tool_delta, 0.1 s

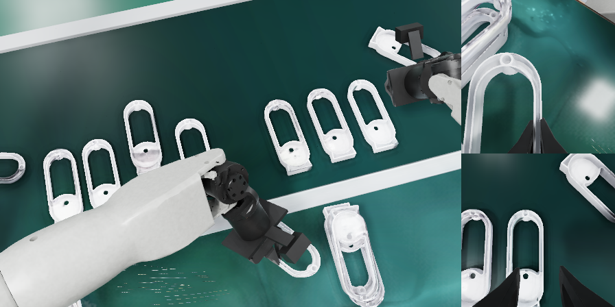R 324 889 573, -13 85 51, 97 -1 26, 36. L 76 913 238, 43 83 -35, -63 0 -78, 6. Camera 1008, 0 90 43, 100 0 0

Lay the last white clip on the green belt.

R500500500500500500501 L506501490501500500494
